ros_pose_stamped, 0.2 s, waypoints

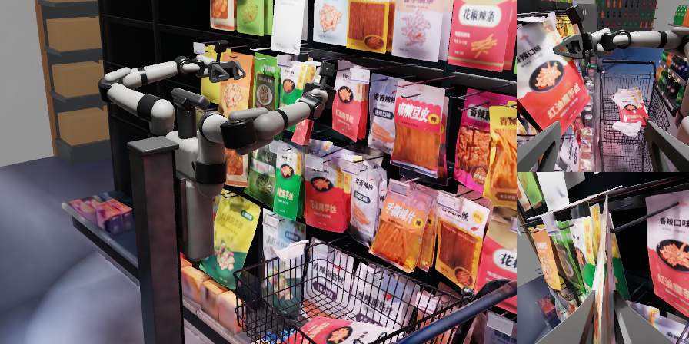R 430 -163 1360, 60 80 7, 78 -57 -26, 14. L 301 118 1375, 2 -100 -5, -100 -3 1, 69. Base. Camera -877 -1587 1768, 56 75 -34, 80 -60 0
right_pose: {position: {x: 0.4295, y: -0.1633, z: 1.3605}, orientation: {x: -0.646, y: -0.222, z: -0.605, w: 0.409}}
right_gripper: {position: 0.0140}
left_pose: {position: {x: 0.3011, y: 0.1185, z: 1.3755}, orientation: {x: 0.520, y: -0.503, z: 0.492, w: 0.484}}
left_gripper: {position: 0.0693}
base: {forward: 0.0000, left: 0.0000, turn_left: 0.000}

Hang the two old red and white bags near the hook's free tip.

right_pose: {position: {x: 0.4367, y: -0.1637, z: 1.3585}, orientation: {x: -0.640, y: -0.229, z: -0.611, w: 0.406}}
right_gripper: {position: 0.0000}
left_pose: {position: {x: 0.3012, y: 0.1177, z: 1.3752}, orientation: {x: 0.519, y: -0.503, z: 0.492, w: 0.485}}
left_gripper: {position: 0.0701}
base: {forward: 0.0000, left: 0.0000, turn_left: -0.001}
